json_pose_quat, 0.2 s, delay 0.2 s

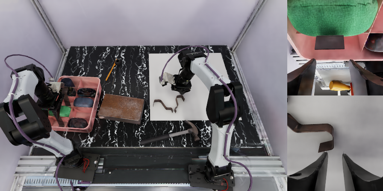R 396 -165 72, -4 25 -97, 98 19 1, 24. L 172 448 116, -12 -1 -99, 2 -100 0, 52. Camera -107 -28 852, 50 7 -86, 11 -99 -1
{"right": {"position": [0.396, -0.165, 0.072], "rotation": [0.098, -0.630, -0.765, -0.086], "gripper": 0.024}, "left": {"position": [0.172, 0.448, 0.116], "rotation": [0.002, 0.998, 0.012, -0.061], "gripper": 0.052}}

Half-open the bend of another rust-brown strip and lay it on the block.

{"right": {"position": [0.393, -0.160, 0.033], "rotation": [0.103, -0.631, -0.765, -0.084]}, "left": {"position": [0.167, 0.448, 0.139], "rotation": [0.002, 1.000, 0.011, -0.028]}}
